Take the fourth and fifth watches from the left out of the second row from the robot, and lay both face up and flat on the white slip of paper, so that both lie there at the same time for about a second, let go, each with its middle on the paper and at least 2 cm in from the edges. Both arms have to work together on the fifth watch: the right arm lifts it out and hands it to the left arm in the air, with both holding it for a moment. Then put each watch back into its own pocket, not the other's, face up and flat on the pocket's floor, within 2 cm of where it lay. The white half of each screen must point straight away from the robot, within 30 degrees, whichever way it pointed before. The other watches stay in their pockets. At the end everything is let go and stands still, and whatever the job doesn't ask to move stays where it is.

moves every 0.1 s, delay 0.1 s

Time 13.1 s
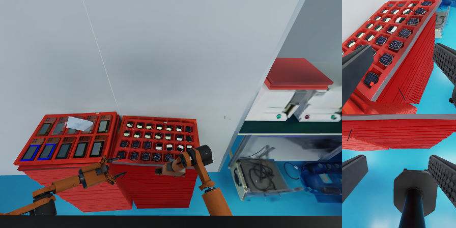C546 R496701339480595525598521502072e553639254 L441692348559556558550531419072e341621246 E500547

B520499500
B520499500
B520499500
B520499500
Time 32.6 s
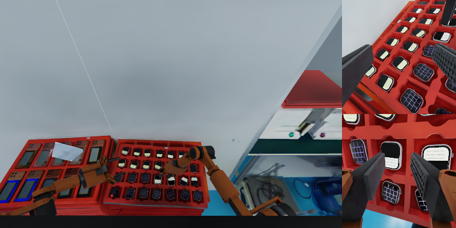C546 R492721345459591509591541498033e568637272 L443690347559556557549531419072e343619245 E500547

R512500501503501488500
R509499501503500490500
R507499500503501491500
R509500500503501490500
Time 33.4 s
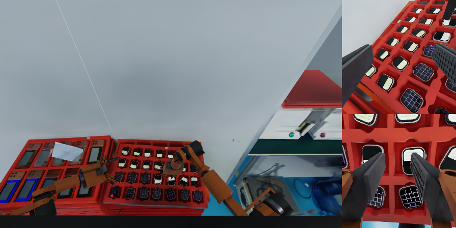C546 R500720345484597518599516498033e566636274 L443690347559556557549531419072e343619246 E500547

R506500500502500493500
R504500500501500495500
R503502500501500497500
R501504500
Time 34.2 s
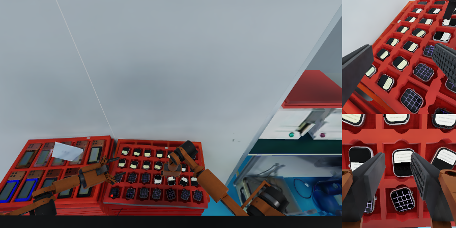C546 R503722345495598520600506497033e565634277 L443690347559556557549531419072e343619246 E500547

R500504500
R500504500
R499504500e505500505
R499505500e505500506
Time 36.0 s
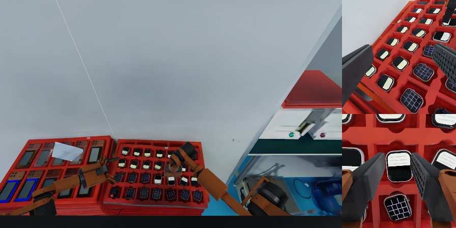C546 R504726346495598520600505498033e566633279 L443690347559556557549531419072e343619245 E500547

R500504501
R500504500
R499504500
R500504500
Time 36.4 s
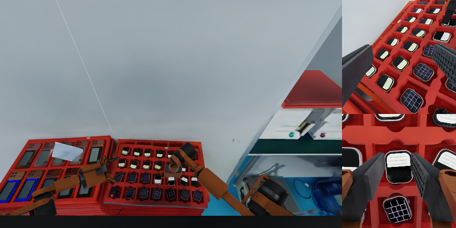C546 R504728346495598520600505498033e566633281 L443690347559556557549531419072e343619245 E500547

R500502500
hold
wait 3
R499501500500499500511
R498500500500499500511
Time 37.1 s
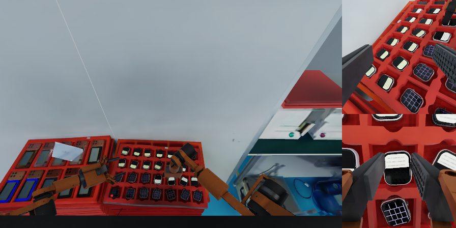C546 R504729347496598520600505498033e566633281 L443690347559556557549531419072e343619245 E500547

R498500499500500500508
R497501499
R498502500
hold
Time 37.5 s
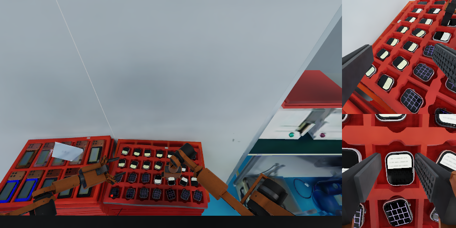C546 R503729347495598520600505499043e566633281 L443690347559556557549531419072e343619246 E500547

R500502500
R499503500
R499503500e504499505
R498503500e504499505
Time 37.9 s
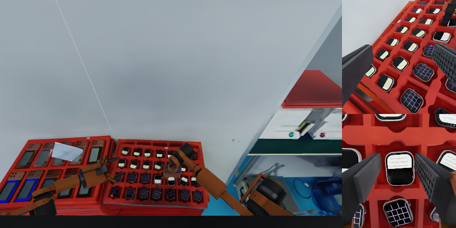C546 R503729347496598520600505498043e565632281 L443690347559556557549531419072e343619246 E500547

R498504501
R498505500
R497504500
R497504501
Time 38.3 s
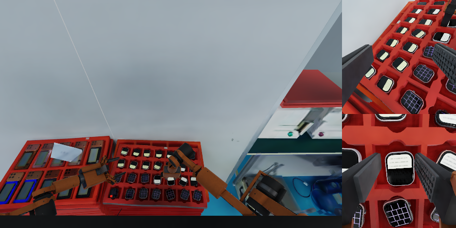C546 R503729347496598521600505499043e566632282 L443690347559556557549531419072e343619246 E500547

R500500500 B500500500
R500500500500500500500 B500500500
R503495498
R501495498
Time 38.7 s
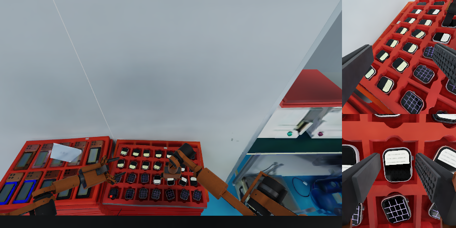C546 R503728345496598519600504499045e567632282 L443690347559556557549531419072e343619245 E500547

hold
hold
hold
R499500501500500500491
R497499502500500500491
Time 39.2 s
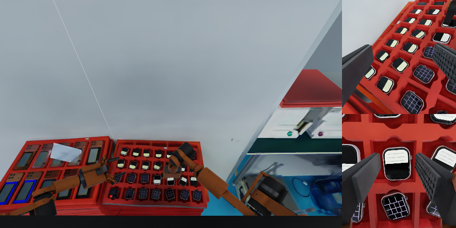C546 R504727345496598519600504499045e567632282 L443690347559556557549531419072e343619245 E500547

R497498502500500500494
R497499502
R496500503
R497500502
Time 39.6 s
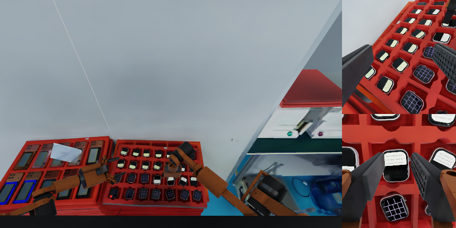C546 R504727346497598519600503498035e566632283 L443690347559556557549531419072e343619245 E500547

R499501501
R499502501
Re502498505
Re503499505
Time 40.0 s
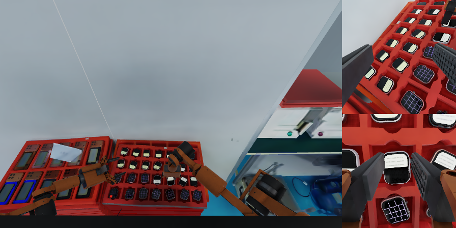C546 R503728347497598519600503498035e566631283 L443690347559556557549531419072e343619245 E500547

hold
hold
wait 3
R499501500
R498503500
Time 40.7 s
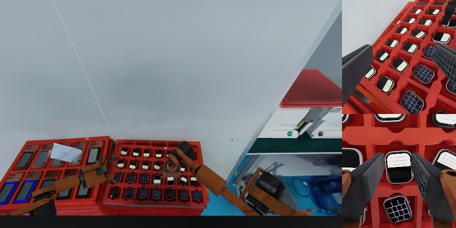C546 R503728347497598519600504499035e566631284 L443690347559556557549531419072e343619245 E500547

R498504500
R499504500
R499502500
hold
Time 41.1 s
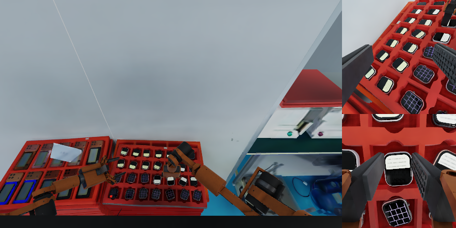C546 R503729347497598519600503498035e565630284 L443690347559556557549531419072e343619245 E500547

hold
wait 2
R499501500500500500509
R498502500500500500509
R498501500500500500506
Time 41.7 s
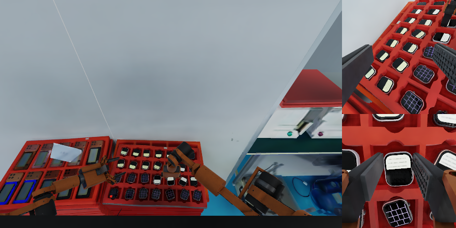C546 R503729347497598519600503498037e565630285 L443690347559556557549531419072e343619245 E500547

R499501500
R499501500
R499502500
hold
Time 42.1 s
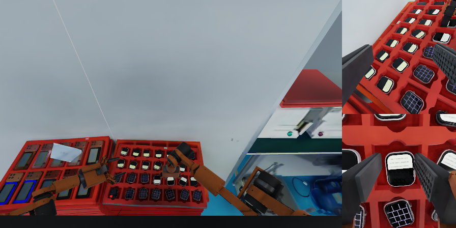C546 R502730347497598519600503498042e564630285 L443690347559556557549531419072e343619245 E500547

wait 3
R500501500
R500502500
R499502500
R499502500
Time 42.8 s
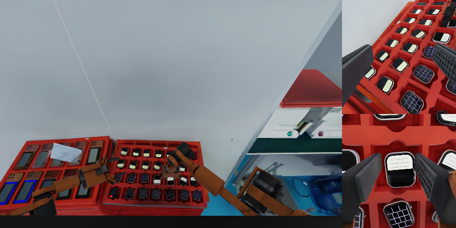C546 R502730347497598519600503498042e564630285 L443690347559556557549531419072e343619245 E500547

hold
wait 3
R500501500
R500502500
R499502500
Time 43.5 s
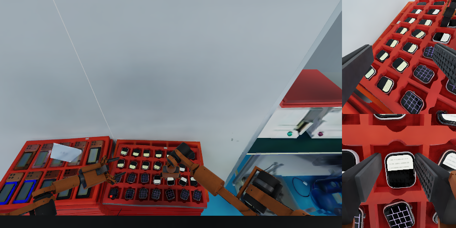C546 R502731347497598519600503498042e563630285 L443690347559556557549531419072e343619246 E500547

R499502501
hold
hold
hold
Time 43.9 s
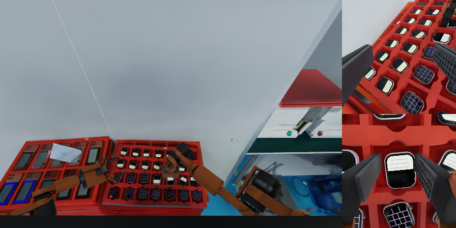C546 R502731347497598519600503498042e563629285 L443690347559556557549531419072e343619246 E500547

hold
hold
hold
hold
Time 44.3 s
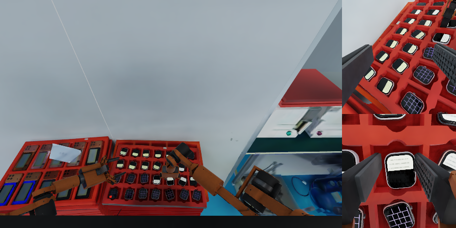C546 R502731347497598519600503499042e563629285 L443690347559556557549531419072e343619245 E500547

hold
hold
hold
R499499500500500500492
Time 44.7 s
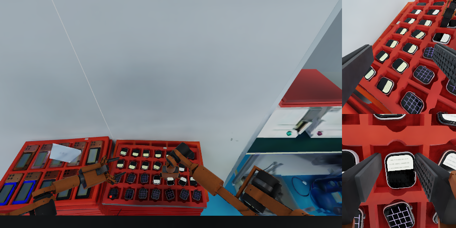C546 R502731347497598519600503498042e563629285 L443690347559556557549531419072e343619246 E500547

R499499500500500500492
R499500500500500501493 B500500505
B500500506
hold
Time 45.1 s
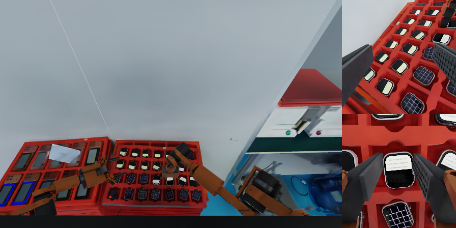C546 R502731347497598519600503499038e563629285 L443690347559556557549531419072e343619246 E500547

R500500500
R500500500500500500507
B500500508
B500500509
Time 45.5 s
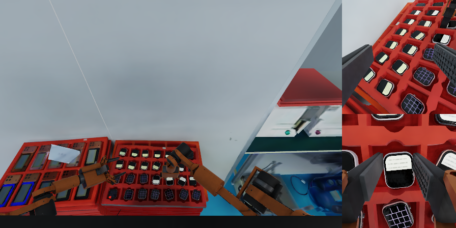C546 R501731347496598519600504499038e563630285 L443690347559556557549531419072e343619245 E500547

B500500505
hold
hold
hold
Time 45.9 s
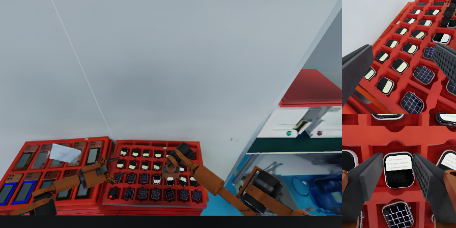C546 R502731347497598519600503498038e563629285 L443690347559556557549531419072e343619245 E500547

R498499500
R498498500
R497499500
R496499500
R496499500
R496499500
R498500500
hold
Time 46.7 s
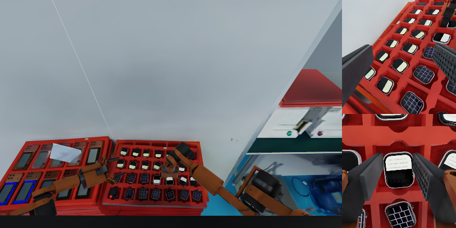C546 R501731347497598519600503498037e563629285 L443690347559556557549531419072e343619245 E500547

hold
hold
R499498500
R499497500
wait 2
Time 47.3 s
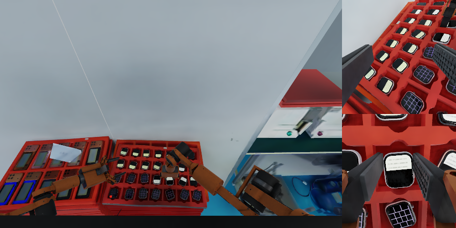C546 R501730347497598519600503498037e563629285 L443690347559556557549531419072e343619245 E500547

hold
hold
R501500500500500500514
R501500500500500500507
R501501500
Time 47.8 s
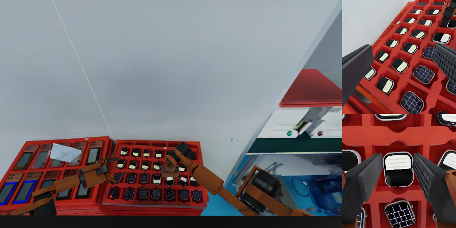C546 R502730347497598519600503498039e563629285 L443690347559556557549531419072e343619245 E500547

hold
R500501500
R500502500
R499503500
R498504501
R499503500
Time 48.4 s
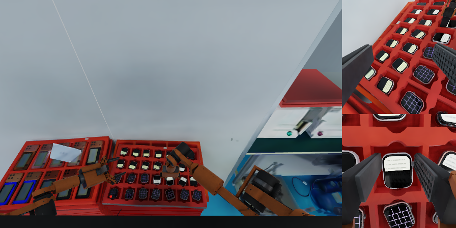C546 R502731347498598519600503498042e563629285 L443690347559556557549531419072e343619245 E500547

hold
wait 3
R499501499
R499502499
R499502499
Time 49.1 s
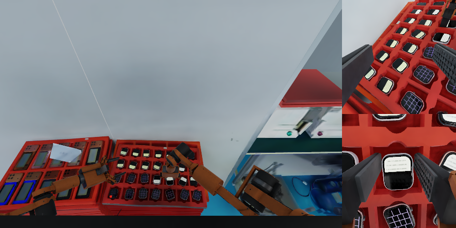C546 R502731347498598519600503498042e562629285 L443690347559556557549531419072e343619245 E500547

hold
hold
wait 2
R499501499500500500487
R499501499500500500487
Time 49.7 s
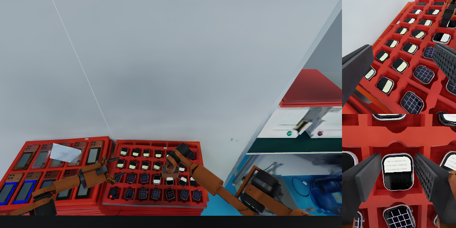C546 R502732347498598519600503498041e562629285 L443690347559556557549531419072e343619245 E500547

R499501500500500500489
R499501500500500500490
R499500500500500501490
R500500500500500500490
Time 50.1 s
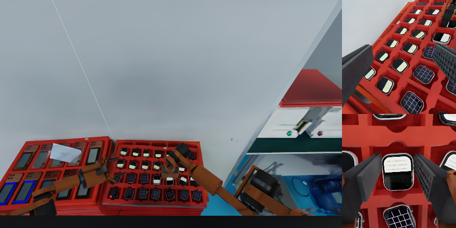C546 R502732347498598519600503498040e562629285 L443690347559556557549531419072e343619245 E500547

R500500500
hold
hold
hold
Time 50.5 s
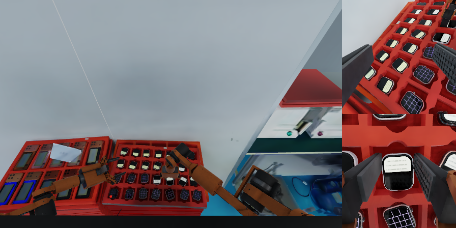C546 R502732347498598519600502498040e561629285 L443690347559556557549531419072e343619245 E500547

R499496500 L505501500500500500489
R500493500 L511501499500500500489
R501495499 L509500499500500499491
R501494500 L508501499
R501491500 L512501499
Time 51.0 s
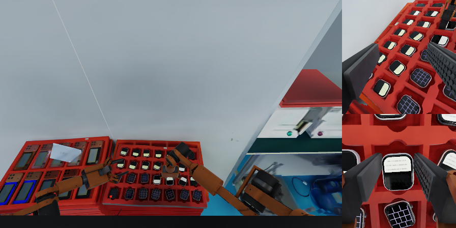C546 R502730347498598519600502498040e563629285 L447690347560556557550530419060e345622245 E500547

R502494500 L508500499
R501492500 L508500499
R501488500500501501490 L512501499
R501492500 L509500499
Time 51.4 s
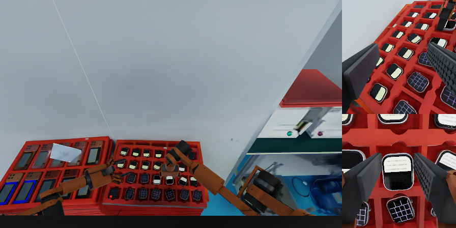C546 R501726347497598519600504498040e564629285 L450691346560556557550530419060e347624245 E500547

R499494502499505502490 L508500499
R497490503498510504490e504497507 L512501499e506505504
R498493502499507503490e505498506 L509501499e504503505
R498493504499509503490 L508500500
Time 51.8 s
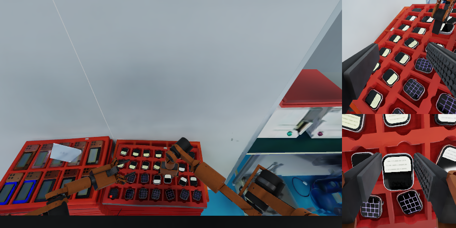C546 R499722347494598518599508489040e565629286 L455690346560556557550530419060e350627246 E500547

R496490504497514506490 L511501499
R497493503498509504490 L508501499
R497493503498509504490 L509501499
R495490504498514506490 L512501499
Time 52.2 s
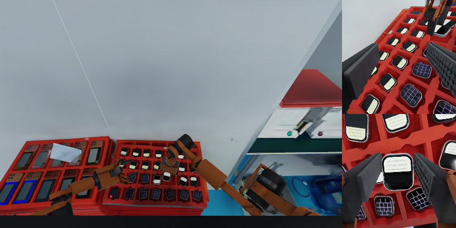C546 R498719348491598516595513473040e566629287 L459691346560556557550530419060e353628246 E500547

R497493504499510504490 L509500500
R497493503498509504490 L509500500
R495490504497514506490 L512500499
R497494503498510504490 L508500499
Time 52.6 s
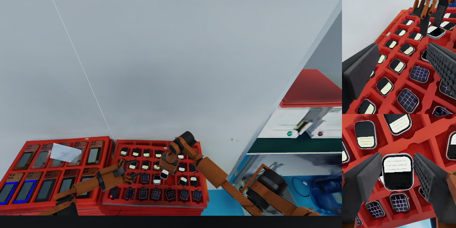C546 R496716350487598516589518459040e566629287 L462691345560556557550530419060e355631247 E500547

R497493503499510504490 L508500499
R495490504498514505490e505499504 L512501499
R497494503498509504490e505498506 L509501499
R498493504498509504490 L509501499
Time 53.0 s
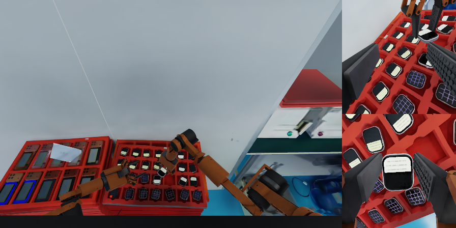C546 R494713351483597515578523442040e566629287 L467691345560556557550530419060e359633246 E500547

R496490505498514505490 L511501499
R497493503499509504490 L509500500
R497494502499508504490 L508500500
R497492503498511504490 L509500499
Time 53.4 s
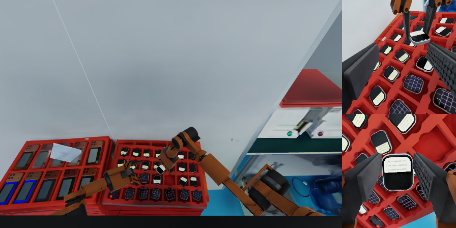C546 R492709353479596516566526429040e567629288 L471691345560556557550530419060e362635246 E500547

R497493504498510504490 L509501499
R497493503498509504490 L508502500
R497494503498509504490e505500503 L507502501
R497494503499509503490e506500504 L506501501499499500500
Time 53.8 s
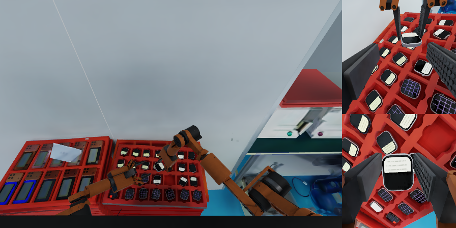C546 R490706354475596516552527419040e567629287 L474692344560556557550530419060e365637247 E500547

R499495503499507503490 L506501501
R500497501500503502490 L505502502
L504503503
L504503503
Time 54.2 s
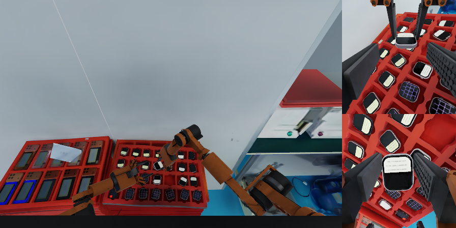C546 R490704355473595518545528415040e569629288 L476693345559557557550529419060e368638247 E500547

L503502503
L503502502
Re504497506 L503502502
Re504497507 L502501502
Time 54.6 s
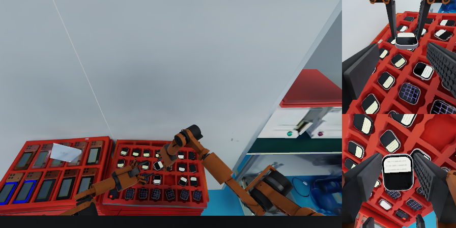C546 R490704354473595518545528415040e569629288 L477694346559557557550529419060e369639248 E500547

L501501502
L502502502e506503496
L503502502e507504496
L503502502
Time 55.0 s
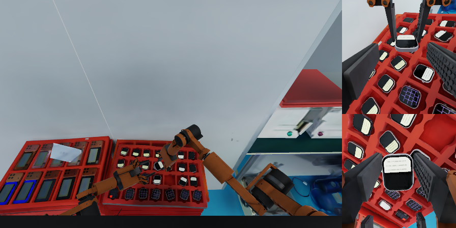C546 R490704355474595518545528415040e570629289 L479694347560556557549530418060e371640248 E500547

L503503502
Re503497506 L502503502
Re504497507 L502502502
L501501502
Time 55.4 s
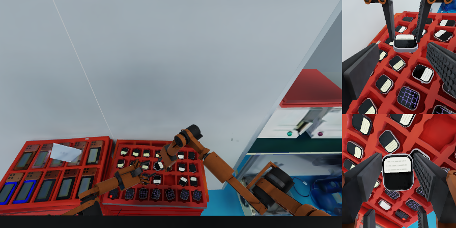C546 R490704354474595518545528415040e571629290 L480696347559557557550530418060e373640248 E500547

hold
hold
hold
hold
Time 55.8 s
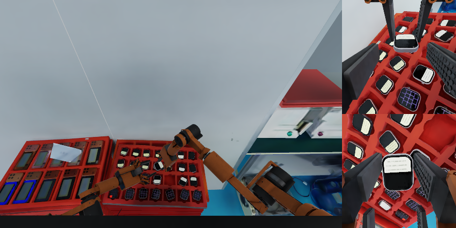C546 R490704355474595518545528415040e571629290 L480696347559557557550530418060e373640248 E500547

hold
hold
L503502501
L506504501
